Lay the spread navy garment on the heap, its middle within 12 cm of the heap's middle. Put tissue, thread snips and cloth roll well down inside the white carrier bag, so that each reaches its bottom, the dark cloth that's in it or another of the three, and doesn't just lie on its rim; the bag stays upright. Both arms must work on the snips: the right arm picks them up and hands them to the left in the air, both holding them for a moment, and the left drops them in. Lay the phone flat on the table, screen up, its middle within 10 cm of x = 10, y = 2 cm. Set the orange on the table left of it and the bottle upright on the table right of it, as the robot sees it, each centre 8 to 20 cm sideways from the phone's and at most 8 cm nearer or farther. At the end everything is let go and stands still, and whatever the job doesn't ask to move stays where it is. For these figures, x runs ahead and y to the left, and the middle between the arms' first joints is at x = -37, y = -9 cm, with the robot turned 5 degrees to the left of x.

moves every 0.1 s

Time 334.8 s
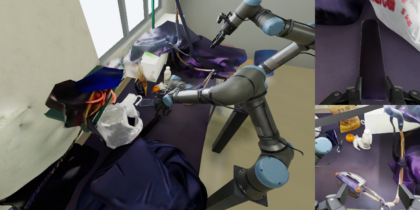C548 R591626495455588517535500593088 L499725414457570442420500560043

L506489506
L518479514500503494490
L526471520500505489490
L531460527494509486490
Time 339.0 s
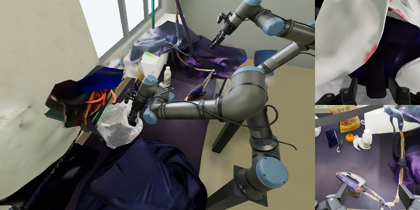C548 R591626495455588517535500593088 L454697390453586483494517598058

L518476513500502500500
L525472522500503500500
L534483542502505499500
L537497554503505498500
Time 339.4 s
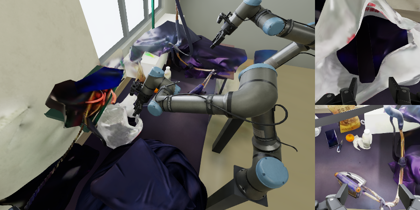C548 R591626495455588517535500593088 L463690400453587486498515599058

L538517562505504497500
L537527561505502496500
L535537561506500496500
L533537563506499496500
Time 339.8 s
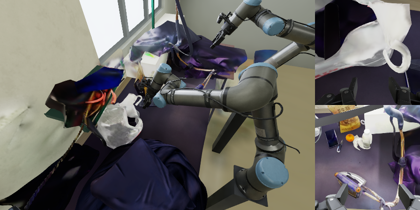C548 R591626495455588517535500593088 L476699423456590493501509600058

L527539565506498496500
L523538566505498496500
L516536562504498496500
L511532556504497496500
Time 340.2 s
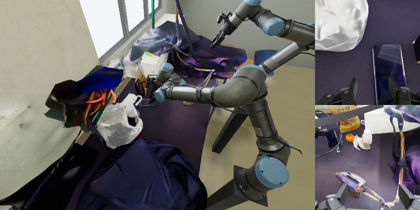C548 R591626495455588517535500593088 L483712446460592498499502600058

L505523540503498497500
L503517528502498498500
L502509512
L501505506
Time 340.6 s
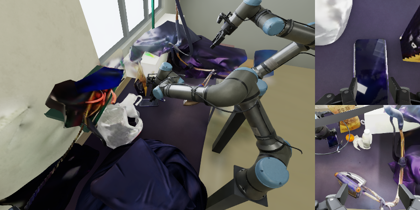C548 R591626495455588517535500593088 L484717455463593499496500600058

L501502500
hold
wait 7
L497506499500500500529
L494511498500500500529
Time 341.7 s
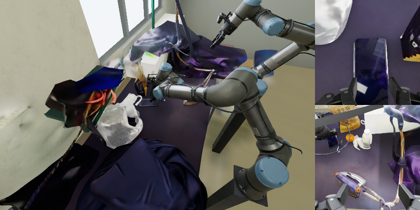C548 R591626495455588517535500593088 L484718455463593499496500600065

L489519498500500500528
L487522498500500500516
L489520499
L492515499
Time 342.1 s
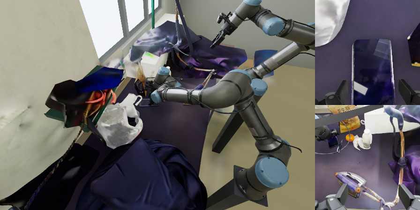C548 R591626495455588517535500593088 L481726455463593499496500600087

L494511500
L494511500
L496506500
L497502500
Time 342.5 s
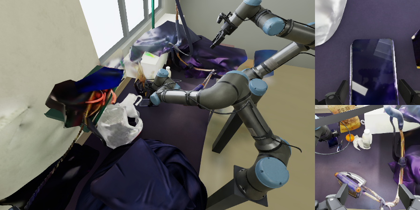C548 R591626495455588517535500593088 L479729455463593499496500600087

L498499500
hold
hold
hold
L499499499500500500460
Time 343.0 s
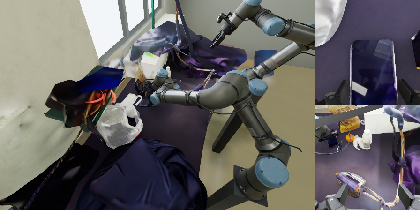C548 R591626495455588517535500593088 L479729455463593499496500600087

L500499500500500500460
L500499500500500500460
L500499500500500500460
L500499500500500500460
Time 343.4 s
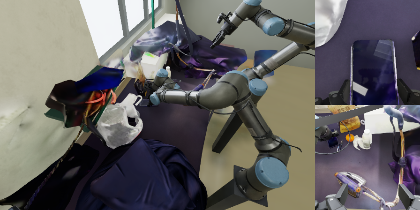C548 R591626495455588517535500593088 L479729455463593499496500600081

L500499500500500500460
L502493498500501500490
L503487495
L512481479500504500490
L518480465501506499490
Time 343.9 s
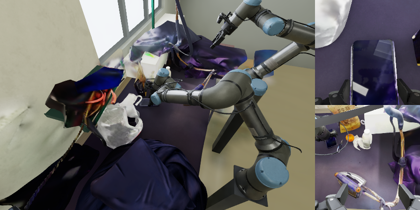C548 R591626495455588517535500593088 L482725450463593500499500600081

L532483450501509499490
L538487445501509500490
L546493442500510501490
L547496443500510501490
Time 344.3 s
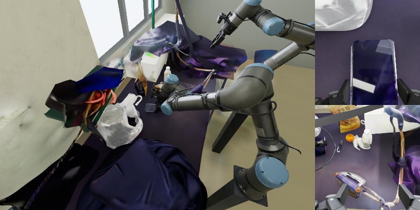C548 R591626495455588517535500593088 L494722433464593504509500600081

L549498444500510501490
L549499444500509501490
L546501447500509501490
L544504449500509501490
